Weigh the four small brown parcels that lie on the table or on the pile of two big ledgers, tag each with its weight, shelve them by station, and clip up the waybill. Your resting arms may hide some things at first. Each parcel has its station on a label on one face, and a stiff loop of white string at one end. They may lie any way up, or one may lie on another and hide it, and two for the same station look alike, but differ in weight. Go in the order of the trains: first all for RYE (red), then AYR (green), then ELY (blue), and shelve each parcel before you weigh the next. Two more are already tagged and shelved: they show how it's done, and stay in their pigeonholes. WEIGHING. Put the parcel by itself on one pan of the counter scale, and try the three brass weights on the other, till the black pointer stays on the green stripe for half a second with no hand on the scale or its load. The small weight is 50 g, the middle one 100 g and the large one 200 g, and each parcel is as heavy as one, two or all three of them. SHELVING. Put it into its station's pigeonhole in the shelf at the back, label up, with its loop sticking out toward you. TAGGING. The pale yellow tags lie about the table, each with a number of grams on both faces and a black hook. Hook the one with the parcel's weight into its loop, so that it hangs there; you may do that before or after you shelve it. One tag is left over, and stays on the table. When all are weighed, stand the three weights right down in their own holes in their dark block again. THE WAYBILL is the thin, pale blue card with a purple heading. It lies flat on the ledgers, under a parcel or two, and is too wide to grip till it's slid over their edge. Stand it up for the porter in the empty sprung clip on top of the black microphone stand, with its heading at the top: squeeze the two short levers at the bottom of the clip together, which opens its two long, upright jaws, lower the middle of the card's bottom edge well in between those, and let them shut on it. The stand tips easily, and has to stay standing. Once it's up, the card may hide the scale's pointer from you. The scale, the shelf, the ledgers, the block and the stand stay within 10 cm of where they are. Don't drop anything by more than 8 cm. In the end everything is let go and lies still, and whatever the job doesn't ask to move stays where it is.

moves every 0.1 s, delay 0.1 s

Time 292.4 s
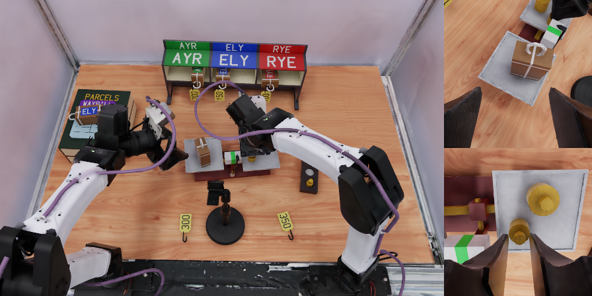C560 R519716373497587549600499509025 L470695367579541545553491416074

R499500502
hold
R500500500499499500474
R499501499499499500474
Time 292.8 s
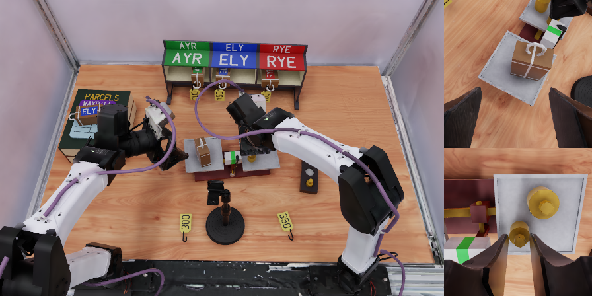C560 R519716374496587550600499509020 L470695367579541545553491416074

R499501499499499500484
R499501499499499500488
R499500499499500500488
R499500499500500500488
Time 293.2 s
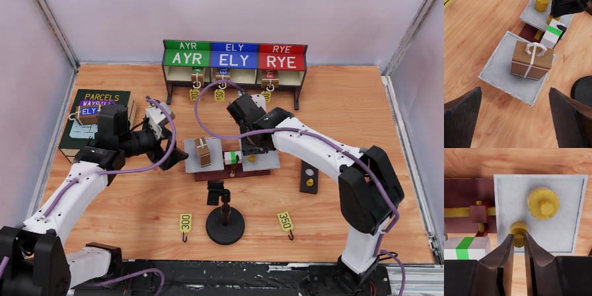C560 R519716374496587549599499510012 L470695367579541545553491416074

R498487500
R497474502501500502490
R498463500500500501490
R500454499
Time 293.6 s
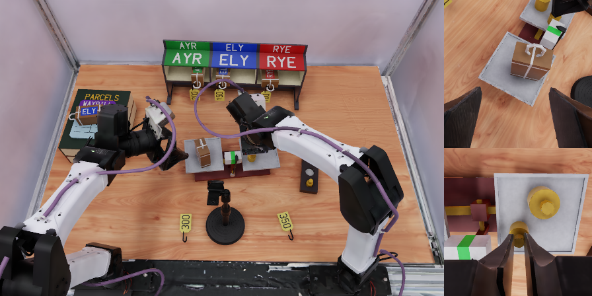C560 R519714374496587548599499510012 L470695367579541545553491416074

R502463499
R504476497
R514482488499500499490
R521480482
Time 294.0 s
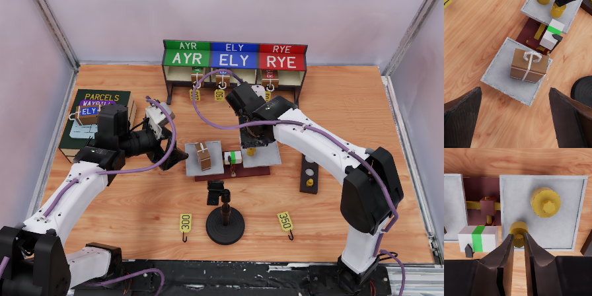C560 R518708374495588548599500511012 L470695367579541545553491416074

R536472471500500499490
R550465460500499500490
R562456456500498500490
R569453456
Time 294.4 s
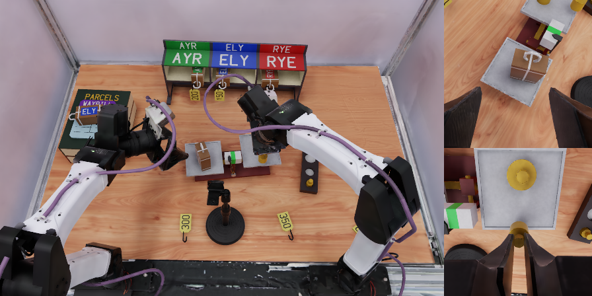C560 R528704366497589545599498511012 L470695367579541545553491416074

R572458466502497502490
R574465474503496502490
R569490497506496501490
R561513516508496501490
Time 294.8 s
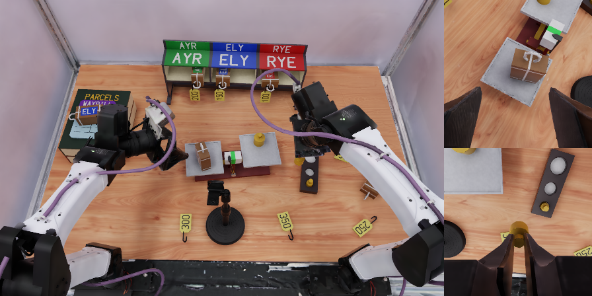C560 R551691358495587548600501509012 L470695367579541545553491416074

R537543530508496500490
R516557541509496501490
R497556542509496501490
R488552540508496502490
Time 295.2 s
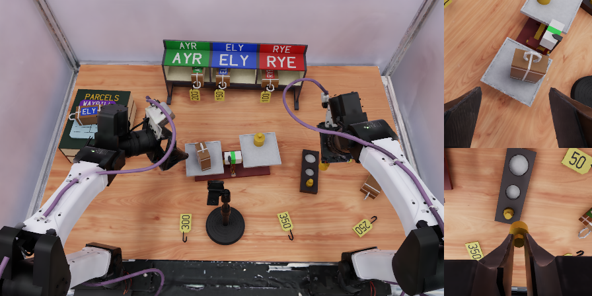C560 R566707362497589546600500506012 L470695367579541545553491416074

R490538529507498501490
R493528517505499501490
R495511511506499501490
R495501509506499501490
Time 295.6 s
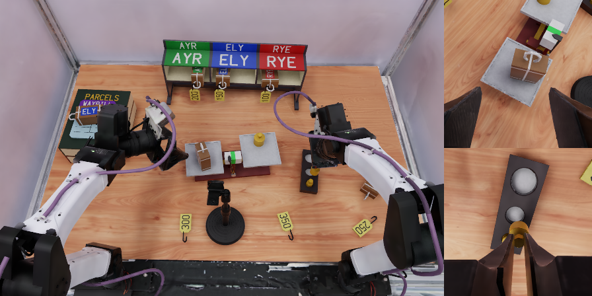C560 R565723366497590544600500508012 L470695367579541545553491416074

R495495509506499501490
R495494508505499501490
R496495506504499501490
R496495505504499501490
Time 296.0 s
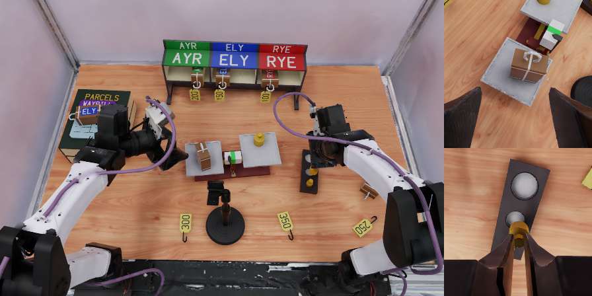C560 R565724367496589546600500508012 L470695367579541545553491416074

R496495504503499501490
R497496503
R497497501
R499497501
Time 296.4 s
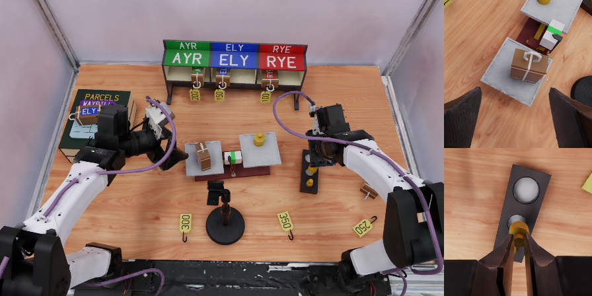C560 R564723368495588548600500509012 L470695367579541545553491416074

R499497500
R500497500
R500498500
R500498500
R500498500
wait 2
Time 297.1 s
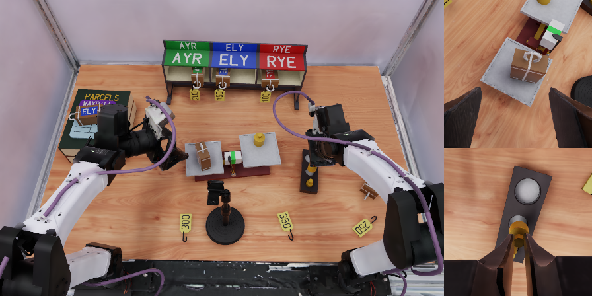C560 R564723368495587548600501509012 L470695367579541545553491416074

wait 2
R500503501501500500490
R499506502
R499509500
R499511499500500499490
R500509499
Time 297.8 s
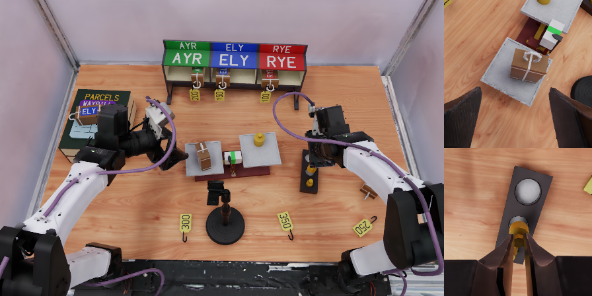C560 R564724368495587549600501509012 L470695367579541545553491416074

R500506500
R501504502
R501504501
R501505501
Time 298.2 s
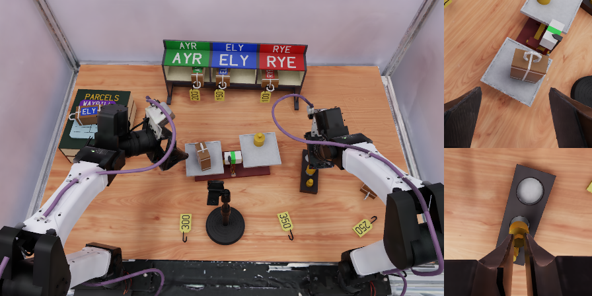C560 R564725368494587549599501510012 L470695367579541545553491416074

R502505500
R502504500
R502504500
R502503500
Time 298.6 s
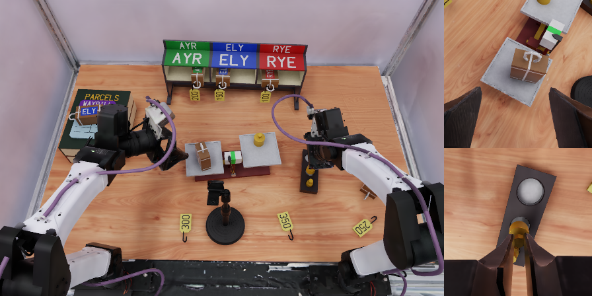C560 R563725368494587549599501510012 L470695367579541545553491416074

R501503500
R501503500
R501503499
hold
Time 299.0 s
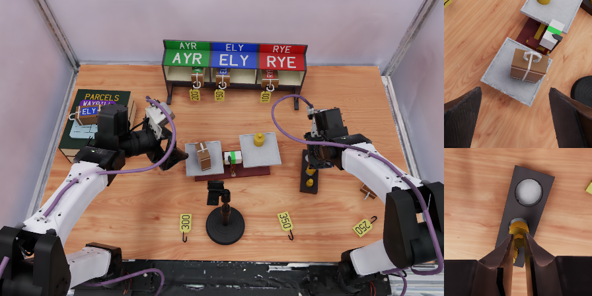C560 R564725368495587549600500510012 L470695367579541545553491416074

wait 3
R500503500
R500506500
R500509500
R500511501
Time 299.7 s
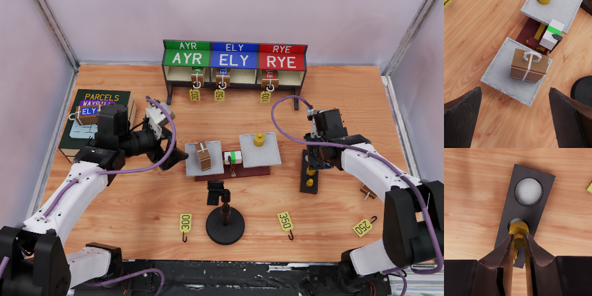C560 R564727368496587549600500510012 L470695367579541545553491416074

R500511501
R500514501
R500514501
R500513499
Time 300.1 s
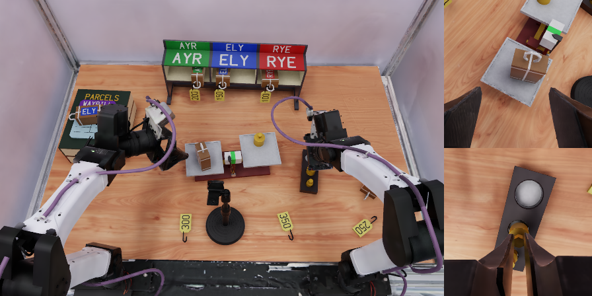C560 R564728369495586550600500510012 L470695367579541545553491416074

R500507498
R500506498
R500506498
R500506498
R500506498
R501506498
R500506498
R500506498
R500506498
R500506498
R500506498
R500506498498500500514
R501506498498500500514
R500506498498500500513
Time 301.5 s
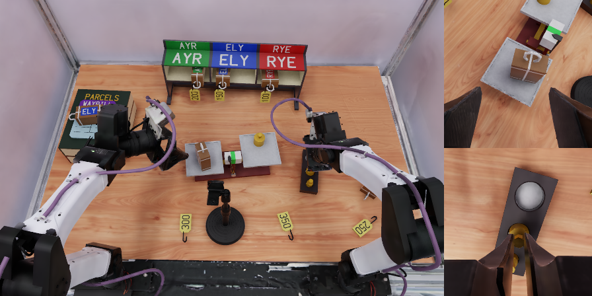C560 R564729369495586550600500510018 L470695367579541545553491416074

R501504497
hold
hold
hold
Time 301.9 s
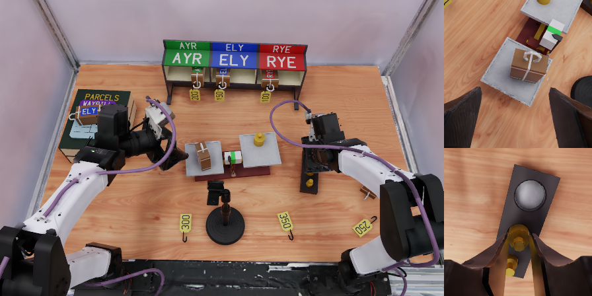C560 R564731368496587549600500510025 L470695367579541545553491416074

R502490492498501500500
R503483483495501499500
R502467475496501499500
R500451471
R495453473504501501500
R491464474506501502500
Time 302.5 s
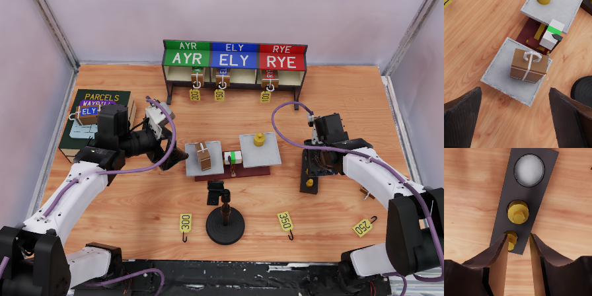C560 R564724362496589546599499510025 L470695367579541545553491416074

R494491479502502501500
R499514484498502500500
R503519489495503499500
R502512495497502499500
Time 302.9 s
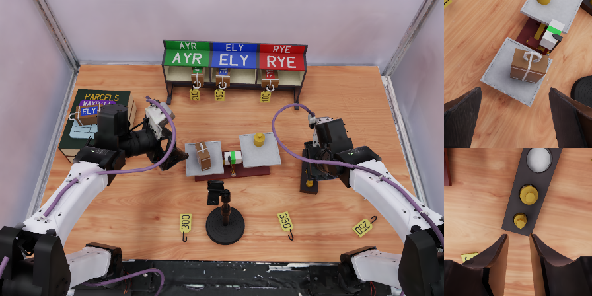C560 R562720356494586550599501511025 L470695367579541545553491416074

R500502502
R500499503
R500499503
R500499502
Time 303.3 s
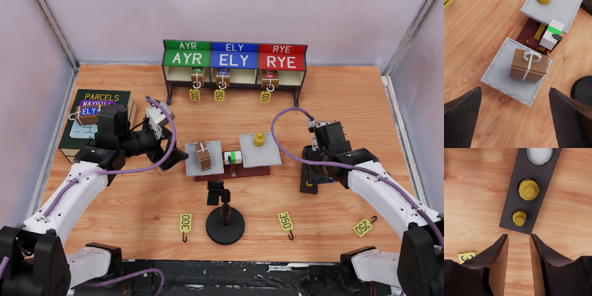C560 R562722356494587548599500511025 L470695367579541545553491416074

hold
hold
hold
hold
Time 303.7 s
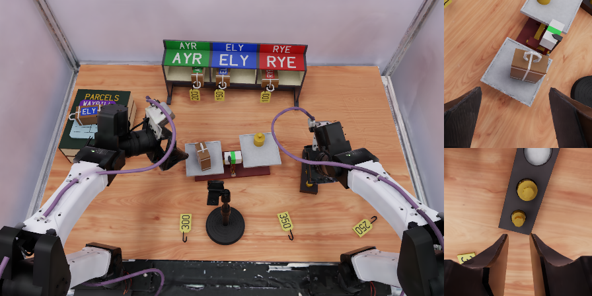C560 R562722356495587549600500509025 L470695367579541545553491416074

hold
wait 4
R498508508502500501500
R497518515504500501500
R498525511502500501500
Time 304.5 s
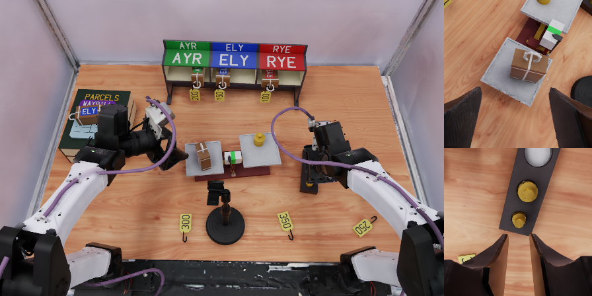C560 R562722357495587549600500509025 L470695367579541545553491416074

R501530502499500500500
R502520497
R502511498
R502505499
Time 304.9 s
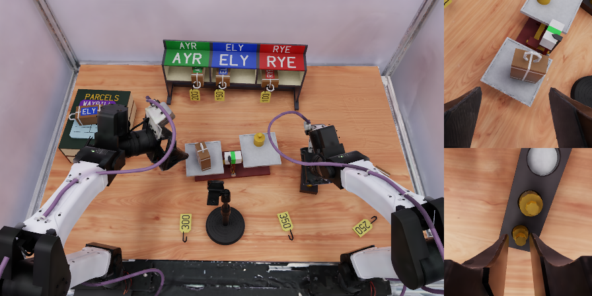C560 R562729358495587549600500509025 L470695367579541545553491416074

R502504498
R503505496
R503505495
R503505495498500499474
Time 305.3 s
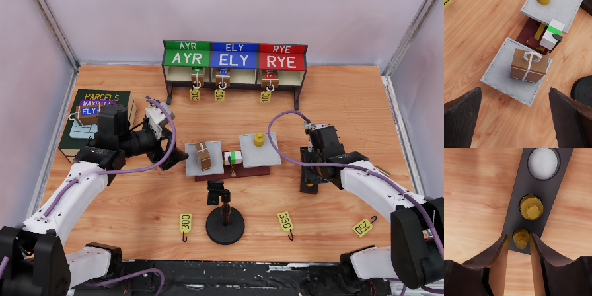C560 R561729359495586550600500509025 L470695367579541545553491416074

R502503497499500500474
R502501498499500500484
R501501499499500500488
R500501498499499500488
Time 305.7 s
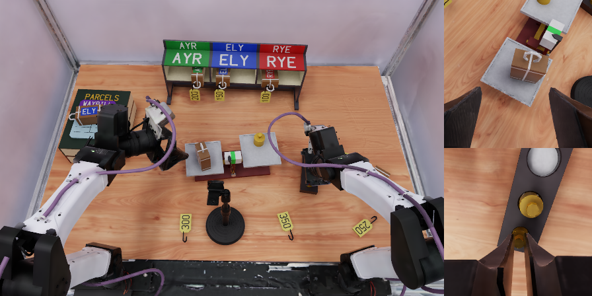C560 R562730358495587550600500509012 L470695367579541545553491416074

R500501498499499500488
R499493500
R499485503500500500490
R499479501
R499473500
R499475501
R499479501
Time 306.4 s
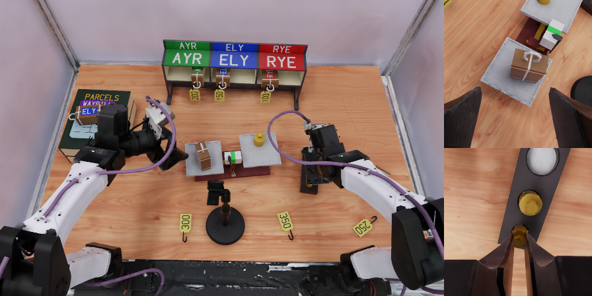C560 R562728358496588548600500509012 L470695367579541545553491416074

R496478502499500500490
R491474503498501499490
R482462510
R474457513499502499490
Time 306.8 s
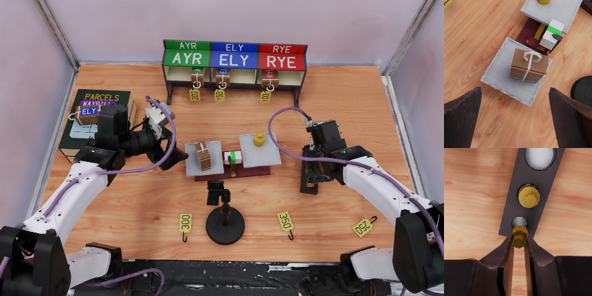C560 R561724358496588546600500509012 L470695367579541545553491416074

R464453517499502498490
R459450519498503498490
R452451525500504498490
R449453528501504499490
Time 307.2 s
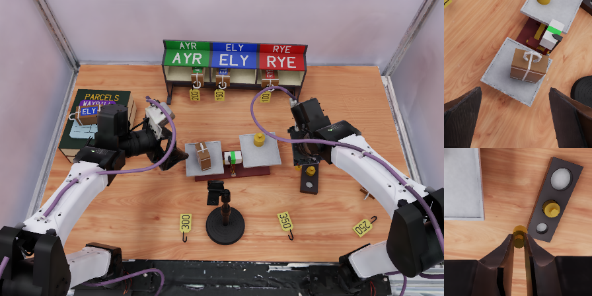C560 R548710365494588547599500512012 L470695367579541545553491416074

R453472526502504500490
R459489523503504501490
R478506511501504499490
R491512505500503498490
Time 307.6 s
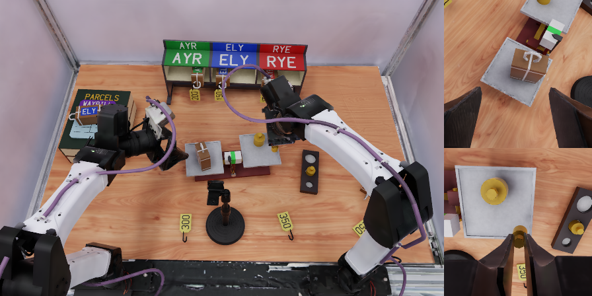C560 R533704373493588548599501512012 L470695367579541545553491416074

R496504505502503499490
R498498505504502500490
R498497504503502500490
R498497503503502500490
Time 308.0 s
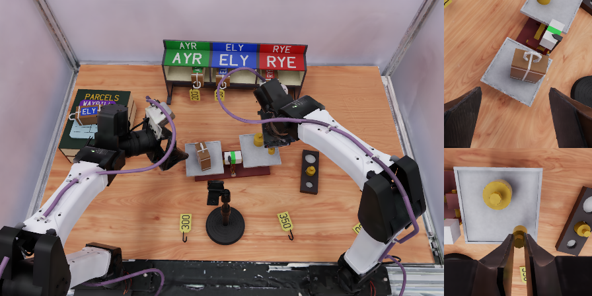C560 R532707374495588546599500511012 L470695367579541545553491416074

R498496503503502500490
R498496503503502500490
R498496503503501500490
R498496502
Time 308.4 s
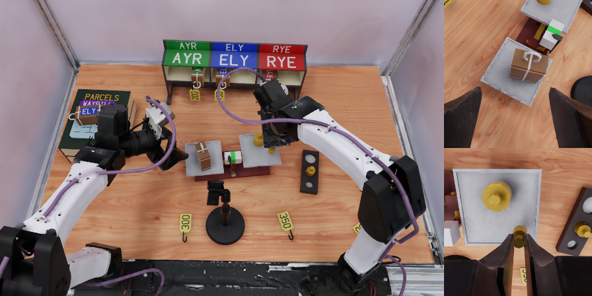C560 R532707374495588547599500510012 L470695367579541545553491416074

R499497502
R500498501
R500498501
R500498500
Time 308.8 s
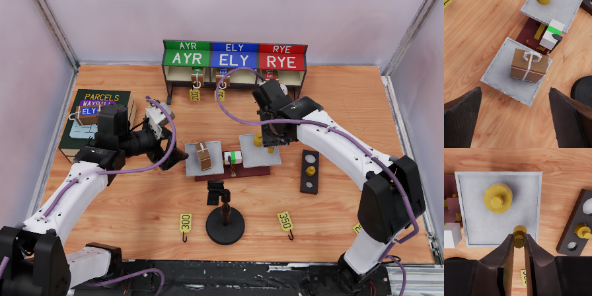C560 R532707375496587549600499510012 L470695367579541545553491416074

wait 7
R498505502501500504490
R495512505502500508490
R498516502501500506490
R500516500499500504490
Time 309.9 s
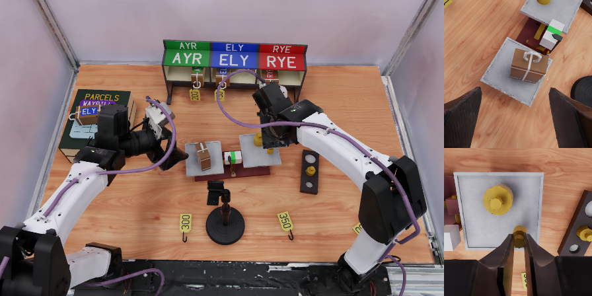C560 R531709374495587549599500510012 L470695367579541545553491416074

R499507502500500503490
R499502503500500503490
R499501502500500503490
hold
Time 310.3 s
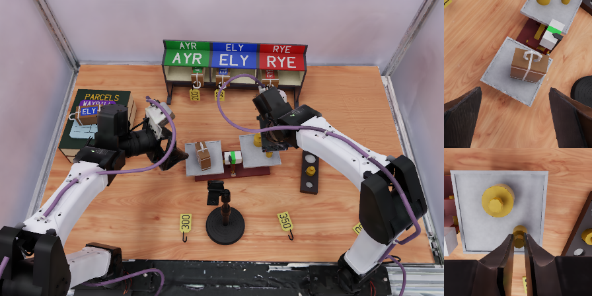C560 R531712374493587549599502511012 L470695367579541545553491416074

R500501500499500502514
R500501500499500502514
R500500500499500502513
hold
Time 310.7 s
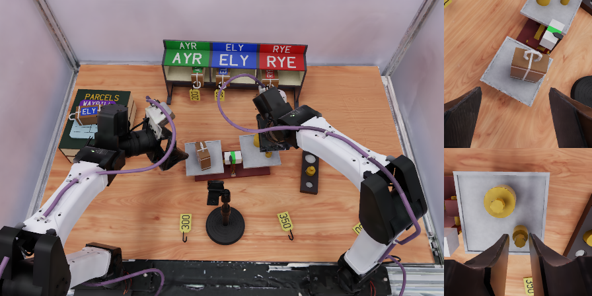C560 R531712374492587549599503511024 L470695367579541545553491416074

hold
hold
hold
R503490494498500499500
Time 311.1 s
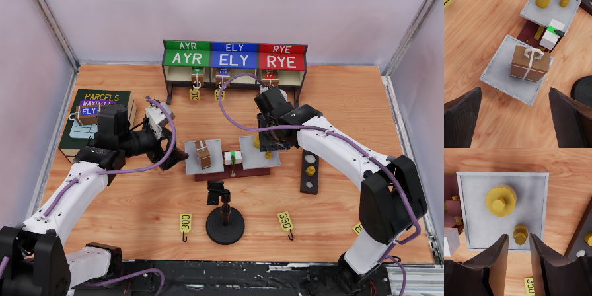C560 R531712374491587549599504511025 L470695367579541545553491416074

R506481488497500498500
R504471491498500499500
R500462498501500500500
R497468502
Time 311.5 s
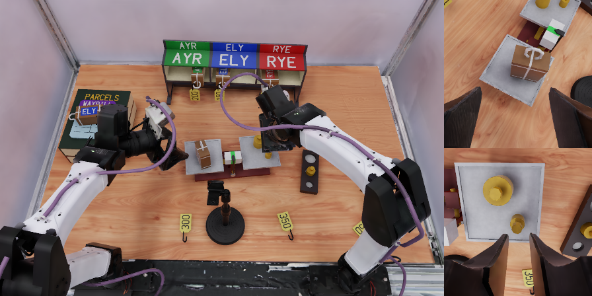C560 R532708373492588548599504511025 L470695367579541545553491416074

R499481500
R501493497
R501497497
R500496499
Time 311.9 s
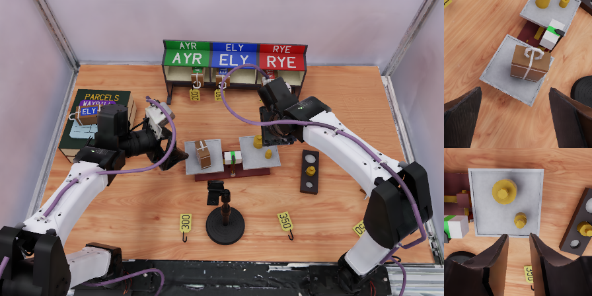C560 R531703373491587549599505511025 L470695367579541545553491416074

R499496499
R499496500
R500498501
hold
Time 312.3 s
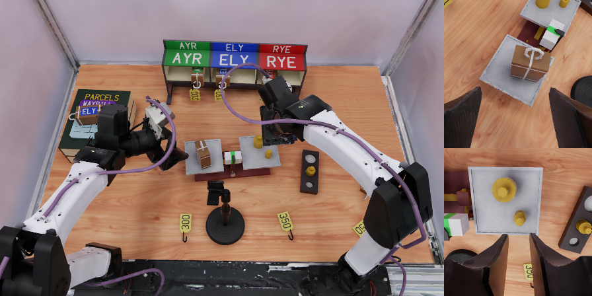C560 R531702373491587549599504511025 L470695367579541545553491416074

R501502501
R500502501
R500502501
R500502502
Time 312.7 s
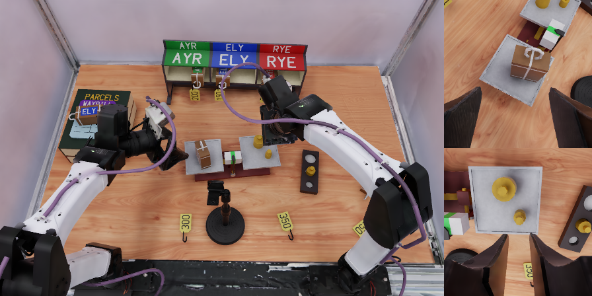C560 R531702373491587549599504511025 L470695367579541545553491416074

R501502501
R500502501
R500502501
R500502501
R489497503504501502524 L486504494493496503500
R477492505507500504524 L473507488487491507500
R459478505517499511517 L454502483481481512500
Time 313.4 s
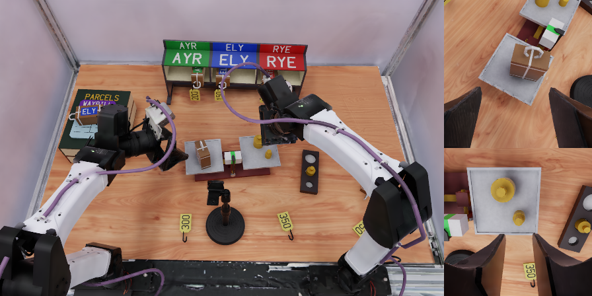C560 R531702373492587549599504509040 L469697366578543545554488417074

R444465504526496518500 L440492483480473517500
R440455495531495524500 L431482484479466521500
R444448485533494528500 L427482482476462523500
R447449479524493522500 L426485480474460523500
